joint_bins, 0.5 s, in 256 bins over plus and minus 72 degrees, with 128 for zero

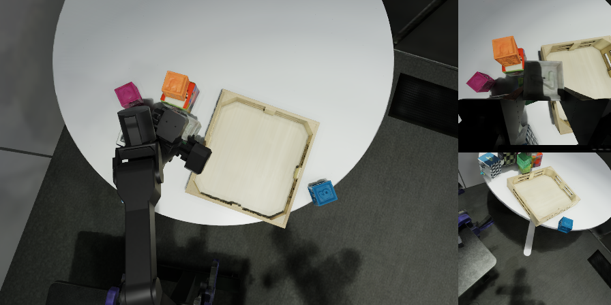R joints 27 128 107 -42 19 33, 502 195 168, 53 -10 -84, -18 -98 0, 44. Camera 416 48 942, 10 3 -99, 32 -95 0

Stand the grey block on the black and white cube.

148 137 134 132 127 126 99
